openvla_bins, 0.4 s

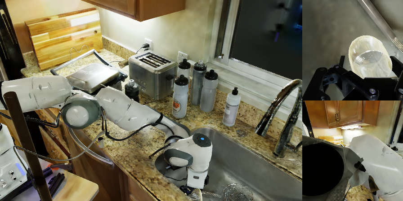R 182 423 1118, -1 82 57, 85 -30 44, 83. Camera 830, 0 -82 -57

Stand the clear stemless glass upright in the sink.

128 86 99 128 128 129 255
